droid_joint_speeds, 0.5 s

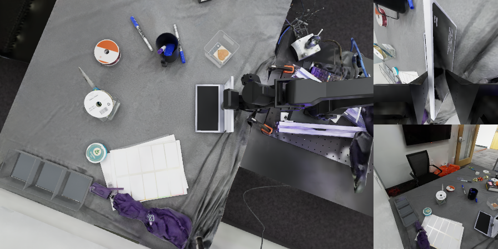R joints 19 78 38 -17 -1 89, 305 106 103, 51 18 -84, -79 -29 -54, 28. Camera 410 268 855, 2 -5 -100, -93 -36 0

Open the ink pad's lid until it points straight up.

[-0.03, -0.52, -0.64, 0.53, -0.03, -0.01, 0.58]
